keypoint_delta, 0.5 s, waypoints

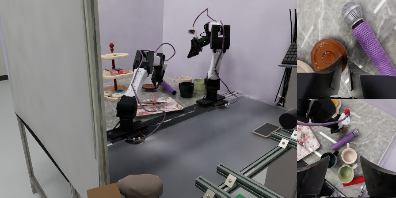R 267 326 1646, -85 47 25, 28 0 96, 87. L 58 543 1670, 4 72 69, 96 17 -23, 13. Camera 583, 0 36 93, 100 0 0

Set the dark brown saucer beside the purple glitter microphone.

R500500500499500496501500504 L500507500485499503509503496
